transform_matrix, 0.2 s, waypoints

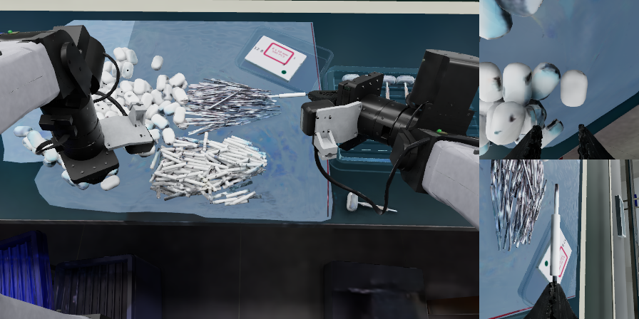R 379 -118 114, 64 64 -42, 52 4 85, 1. L 269 241 50, -9 21 -97, -85 -53 -3, 28. Camera 60 -10 557, 42 2 -91, 2 -100 -1
right matrix: -0.563 0.522 0.641 0.379 0.768 0.042 0.639 -0.118 0.307 0.852 -0.425 0.114; gripper: 0.001
left matrix: 0.526 -0.846 -0.090 0.269 -0.821 -0.533 0.206 0.241 -0.222 -0.034 -0.974 0.050; gripper: 0.028

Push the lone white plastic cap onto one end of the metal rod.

right matrix: -0.554 0.522 0.648 0.380 0.775 0.039 0.631 -0.118 0.305 0.852 -0.426 0.113; gripper: 0.000
left matrix: 0.504 -0.852 -0.140 0.258 -0.823 -0.523 0.223 0.240 -0.264 0.003 -0.965 0.037; gripper: 0.027
